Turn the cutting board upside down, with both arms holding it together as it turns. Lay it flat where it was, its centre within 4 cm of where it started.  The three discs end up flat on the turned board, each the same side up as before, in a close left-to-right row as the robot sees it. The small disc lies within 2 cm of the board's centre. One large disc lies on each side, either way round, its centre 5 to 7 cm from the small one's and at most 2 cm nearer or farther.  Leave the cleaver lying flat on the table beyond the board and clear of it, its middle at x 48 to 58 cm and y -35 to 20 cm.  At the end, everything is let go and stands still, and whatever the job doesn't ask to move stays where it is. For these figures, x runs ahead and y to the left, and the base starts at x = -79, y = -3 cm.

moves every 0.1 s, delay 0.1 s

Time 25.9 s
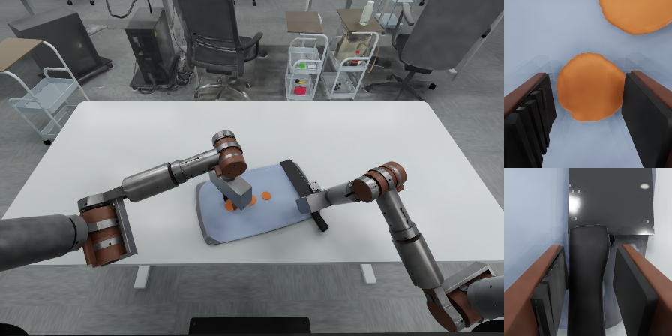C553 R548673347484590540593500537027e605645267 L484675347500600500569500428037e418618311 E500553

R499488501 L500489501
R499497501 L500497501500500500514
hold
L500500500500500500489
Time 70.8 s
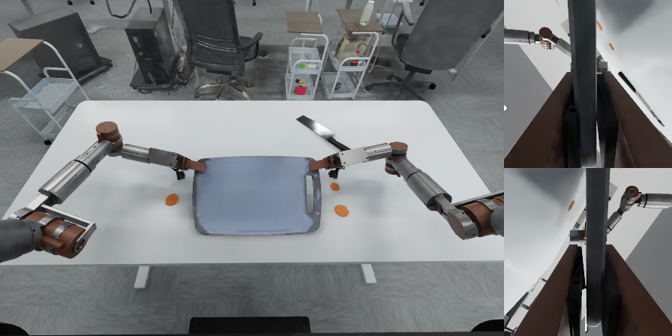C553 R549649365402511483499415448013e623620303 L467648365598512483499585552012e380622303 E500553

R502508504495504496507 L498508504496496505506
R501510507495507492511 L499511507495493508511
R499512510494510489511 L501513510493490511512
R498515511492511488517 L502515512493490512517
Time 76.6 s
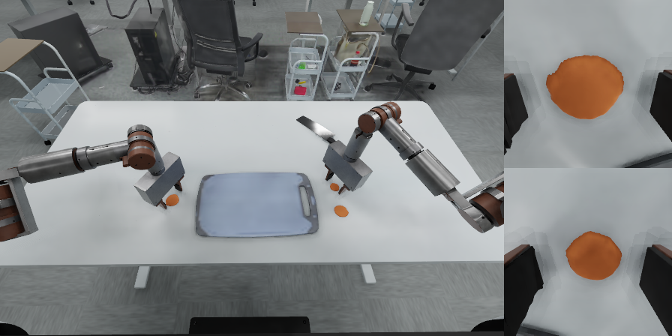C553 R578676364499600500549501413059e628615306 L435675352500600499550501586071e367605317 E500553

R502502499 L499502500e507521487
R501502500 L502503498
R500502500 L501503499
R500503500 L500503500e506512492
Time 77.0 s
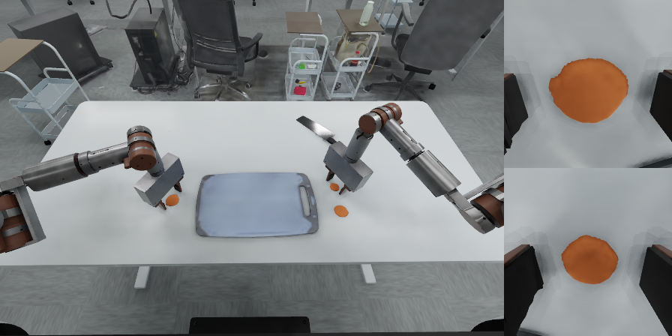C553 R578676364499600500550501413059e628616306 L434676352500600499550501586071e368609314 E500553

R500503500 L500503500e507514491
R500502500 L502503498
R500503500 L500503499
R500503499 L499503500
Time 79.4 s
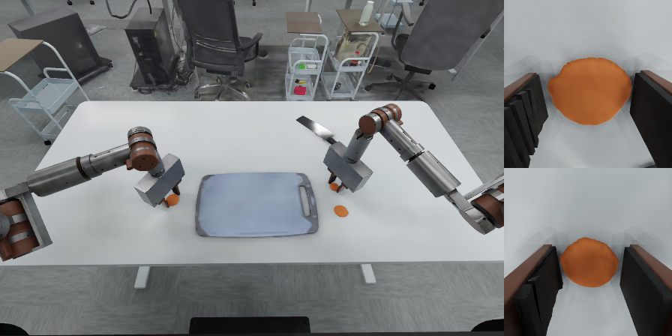C553 R578676363499600500550500413035e629615306 L435675352500600499551501586047e370611313 E500553

R500483500 L500483500
R500489501 L501489501e504503498
R500498501 L500498501e504506496
hold
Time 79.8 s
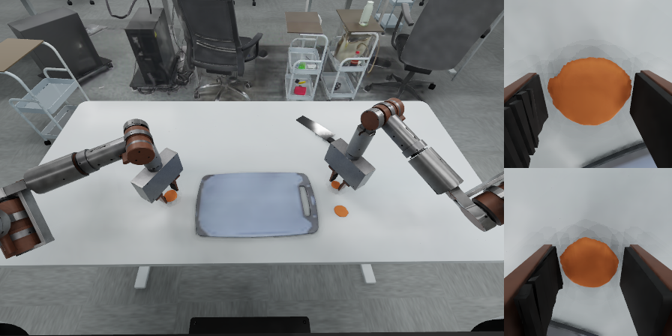C553 R578672363499600500550501414035e629614307 L435671353500600499550500587047e370611313 E500553

hold
hold
R497497500
R493494499
R477495495
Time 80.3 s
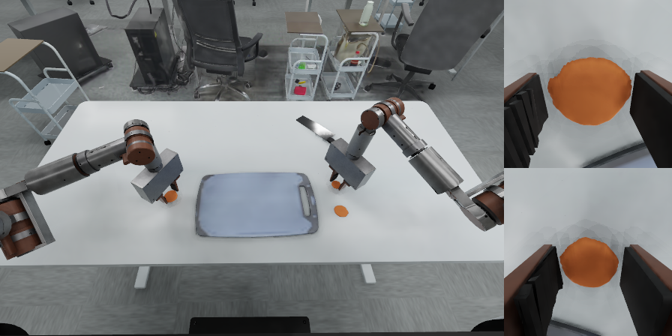C553 R577671363499600500549500413035e625615307 L435671353500600499550501586047e370611313 E500553

R463498492
R452499490
R444500488
R441500487
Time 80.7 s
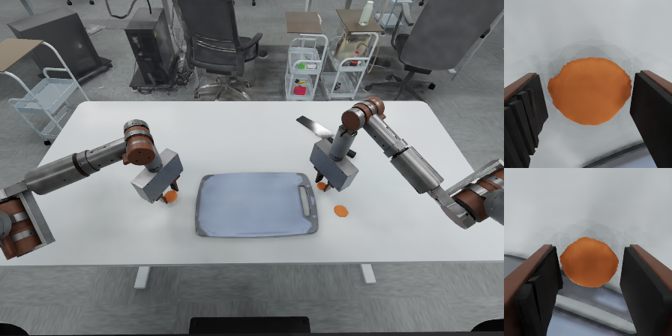C553 R555670359499600500549501413035e611615308 L435671352500600499550501586047e370611313 E500553

R442499487
R442499487e449501495
R442499487e448499493
R441500486
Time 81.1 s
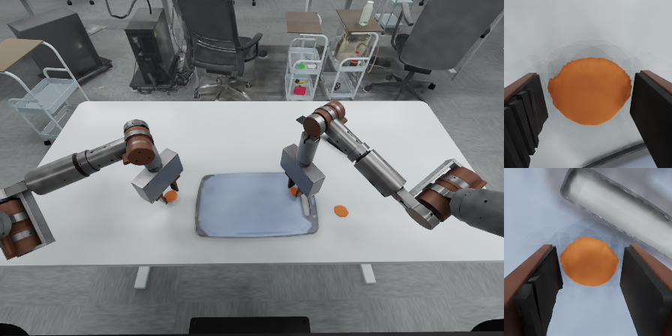C553 R534670354500600500549500413035e594614308 L435671352500600499550501587047e370611313 E500553

R443499487
R452500489
R461502491
R474506493
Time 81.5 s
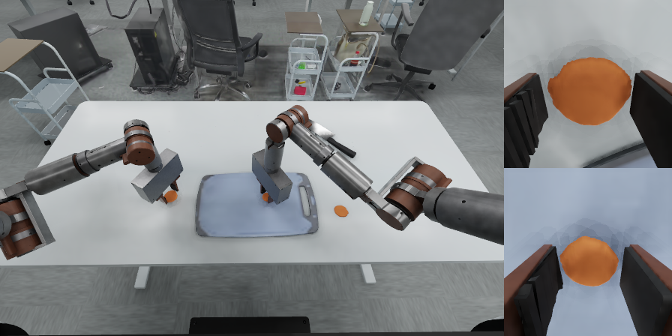C553 R512671349499600500550500413035e577610306 L435671352500600499550501587047e370611313 E500553

R484509496
R493509498
R498508499
R500507500
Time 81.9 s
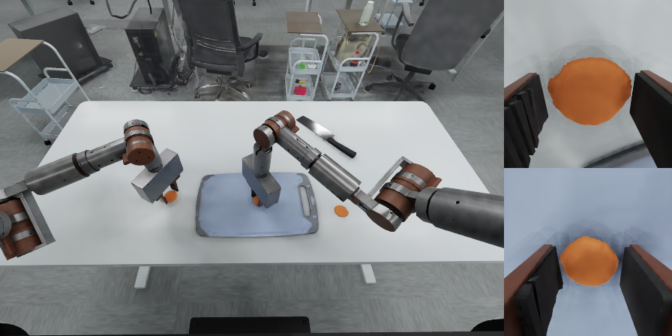C553 R509674349499600500549501413035e573609305 L435671352500600499550501587047e370611313 E500553

R500505499
R500503499500500499514
R500501500500500499514
hold
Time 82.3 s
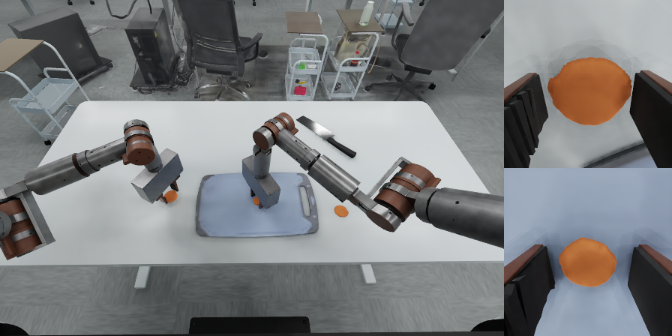C553 R509675349500600500549500413049e572609305 L435671352500600499550501587047e370611313 E500553

hold
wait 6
R500494500
R500487500
R518487498500500501520
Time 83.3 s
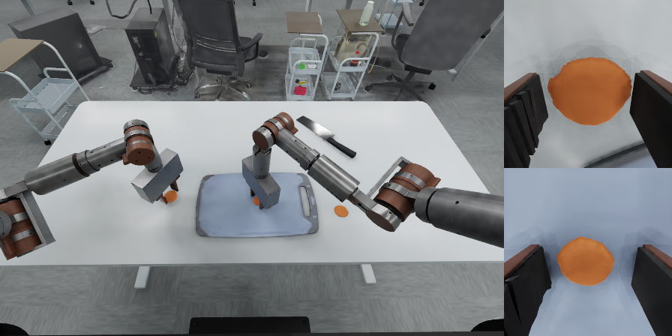C553 R510671349499600500550501413057e577611305 L435671352500600499550501587047e370611312 E500553

R536488496500500501520
R551496495 L504497500
R559501495 L507494499
R562504494 L521496499500497500490
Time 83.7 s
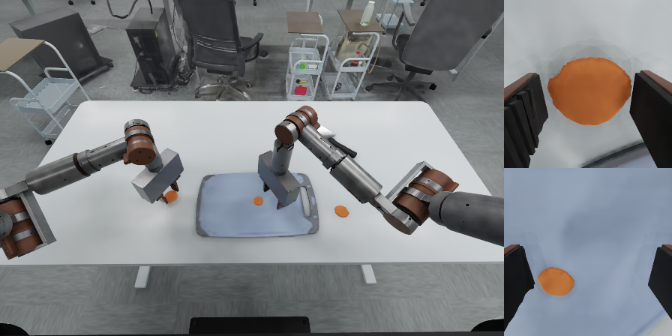C553 R528668346499600500550501413069e590616305 L436670352500600499550501586047e374612313 E500553

R562503493 L534498499500494500490e535510501
R562503494 L547499498501494500504e547512500
R562503494 L555500497500493499500
R562502493e548511483 L558499497500493499500
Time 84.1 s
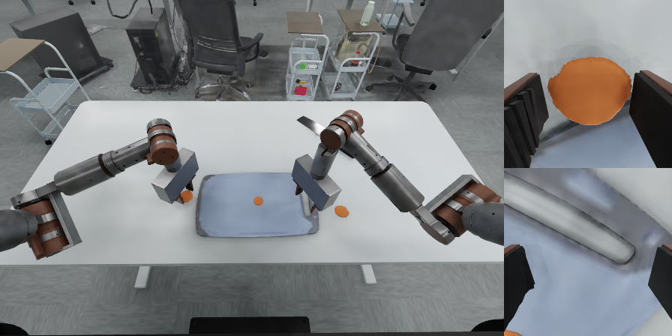C553 R554669343498600500550501413069e613622300 L454669351500600499541501591047e390614314 E500553

R561502493e546509480 L557499498500493500500
R549505494 L556500497500493500500e556500494
R540507496 L555499497501493500500e556498492
R524511497 L546499497500493499500
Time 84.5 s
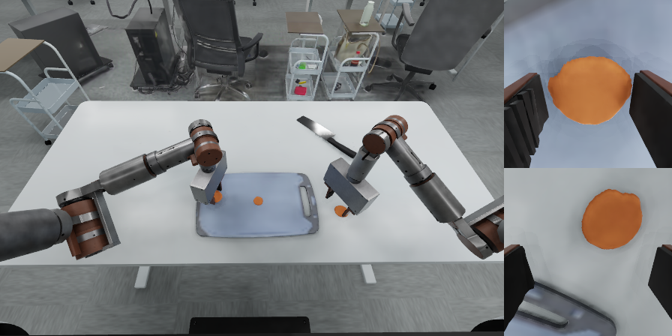C553 R576670340499600500550501413069e630625294 L478670350499600499530501595047e411613313 E500553

R511515498 L535500498500494499500
R504512499 L525502498500497500500
R502509499 L517503499
R500505500 L509505500
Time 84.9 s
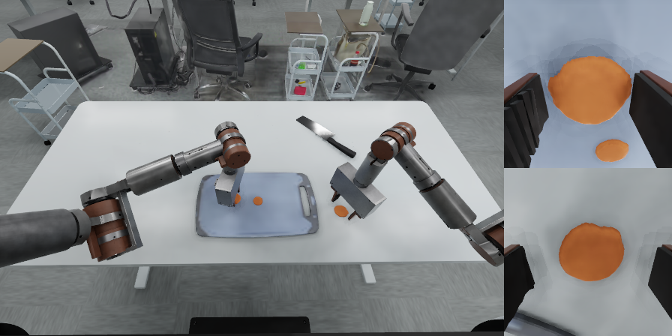C553 R578674340499600500550501413069e634625291 L490670349500600499525501597047e423610312 E500553

L503506500
L500504500
hold
hold
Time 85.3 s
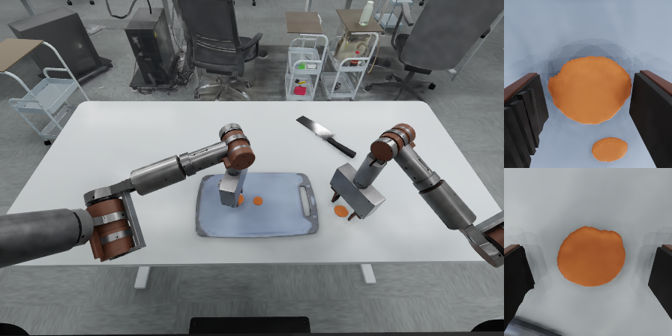C553 R579675340499600500550501413069e634626291 L490671350500600499525501597047e424610312 E500553

hold
R500501499
R500502499
R500503499
R499503499
R499502499
R500502500
R500503500
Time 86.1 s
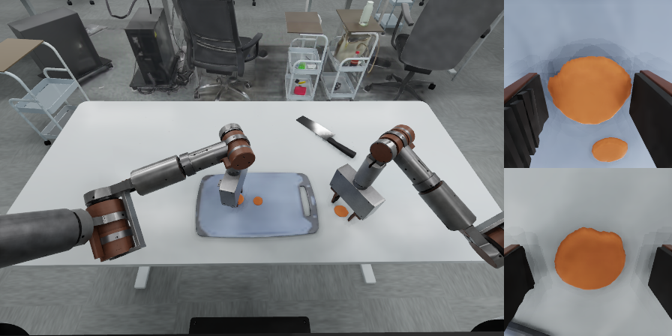C553 R579676340499600500549501413069e634626291 L490671350500600499525501597047e424610312 E500553

R500503500
R500502500
R500502499
R500503499
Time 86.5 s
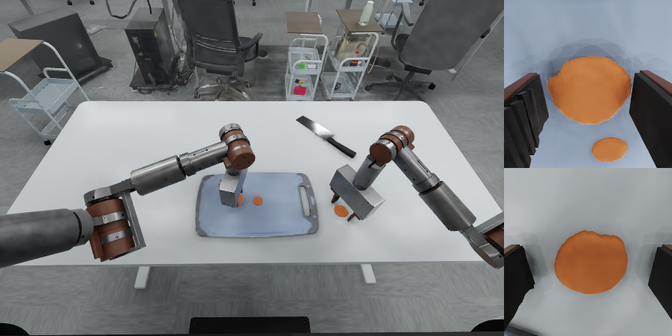C553 R579677340499600500549501413069e634626290 L490671350500600499525501597047e424610312 E500553

R500503500
R500500500
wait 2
R500499500
R500498499
hold
R500501500500500500470
R500501500500500500470
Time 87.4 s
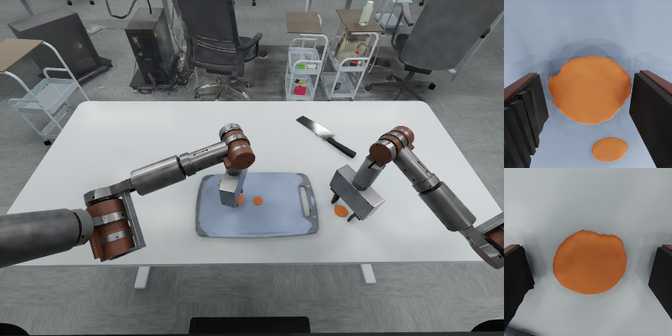C553 R579676340499600500549501413047e634626290 L490671350500600499525501597047e424610312 E500553

R500500500500500500490
R500500500500500500494
R500501500500500500494
R500501500500500500494
R501498500500500500504
R500495500
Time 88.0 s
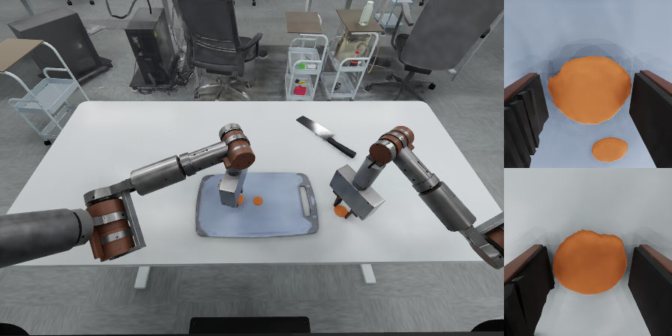C553 R579676340499600500550500413045e634626291 L490671350500600499525501597047e424610312 E500553

R500489500
R500483500
R499489501
R499498501
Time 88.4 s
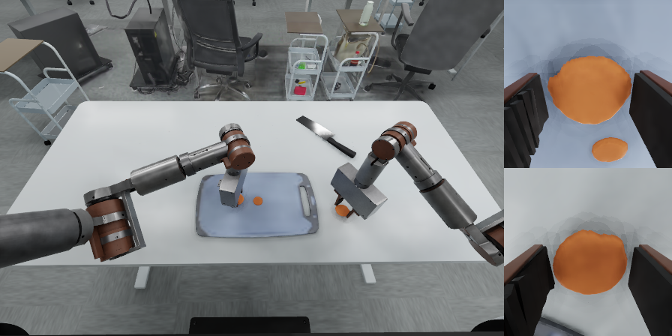C553 R578672339499600500550500414045e634625292 L490671350500600499525501597047e424610312 E500553

hold
hold
L504503500
L508505500
L507506500
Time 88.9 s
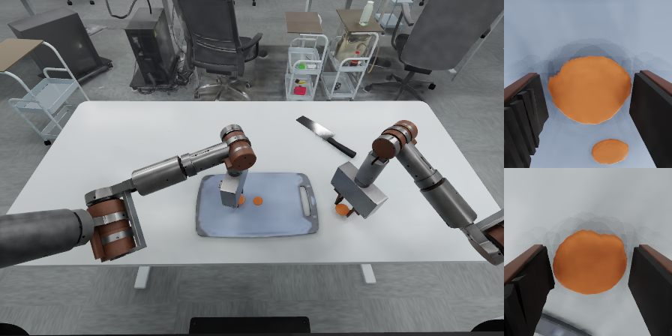C553 R578672339499600500550500414045e634625292 L492673349500600499524501597047e425610311 E500553

L505506501
L503505500
L500504500
R495498501 L500502500500499500514
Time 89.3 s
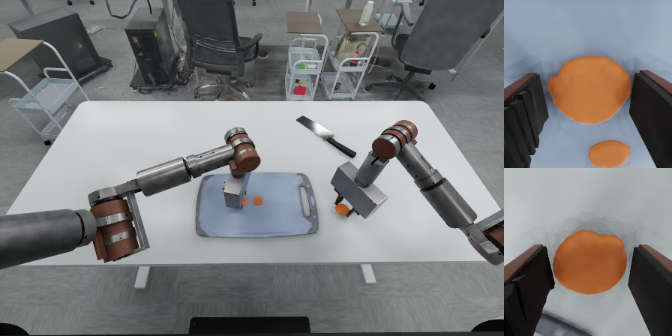C553 R578672339499600500550500414045e632625293 L493675350500600499525501597047e427609311 E500553

R491495502 L500501500500499500512
R473496505500504500500
R457498508500508500500
R444499509500508500500 L500494500
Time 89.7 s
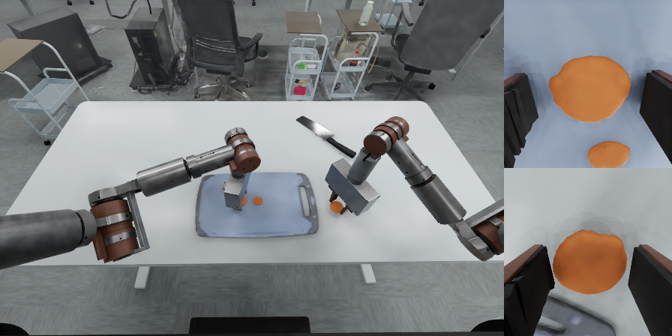C553 R568670342499600500544500410045e623625296 L493675350500600499524501597059e427609311 E500553

R439499510500508500500 L500488500
R437498510501507501500 L492479499500500500513
R437499510500507501500e437493503 L483471497500500500513
R444500508500507500500e443491501 L465480493
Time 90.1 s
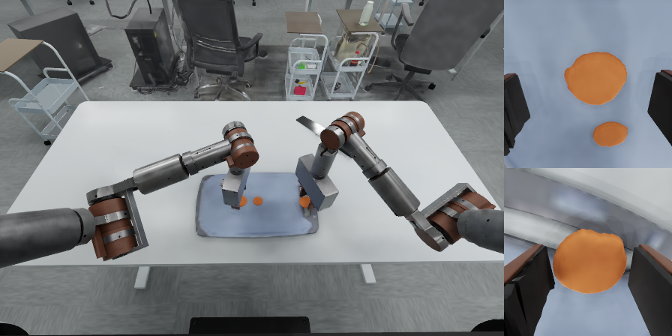C553 R543671346500600500532500405045e600623300 L490666348500600499525501597071e422610312 E500553

R451499506500507500500 L449490490
R466500504500504500500 L443496489
R476502503500502501500 L443496489
R488505502 L443496490e461524481
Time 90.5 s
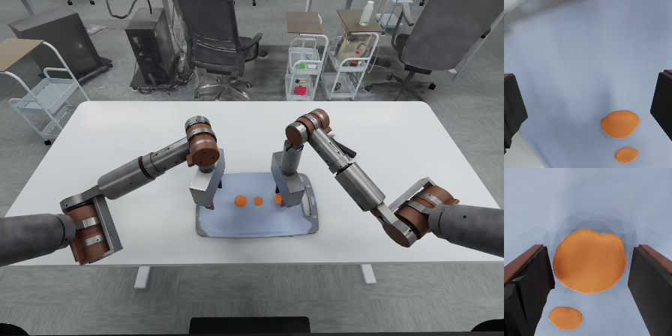C553 R527671349500600500525500403044e584619300 L467661344500600500525500597071e405618310 E500553

R496507500 L444496489e465523478
R499505499 L455497490
L463498493
L474499494
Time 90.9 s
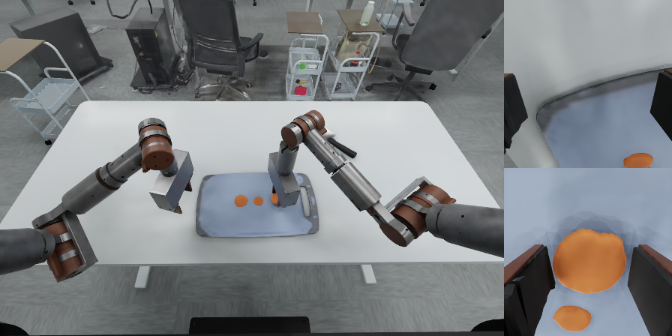C553 R526672350499600500524501403044e583619300 L445659340500600500524500597071e391624304 E500553

L482499496
L491500498
L497501500
hold
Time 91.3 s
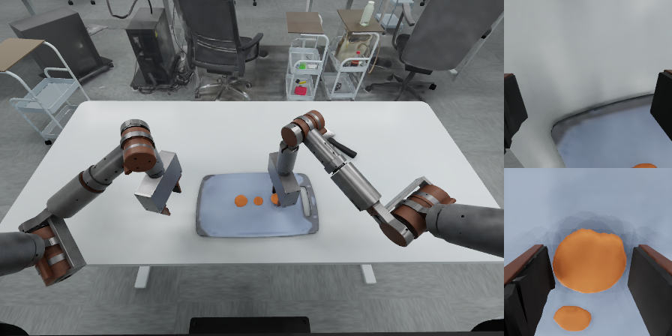C553 R526672350499600500524501403044e583619300 L442659339500600500524500597071e387625303 E500553

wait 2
R497502500
R494505500
R496506499
R499505499
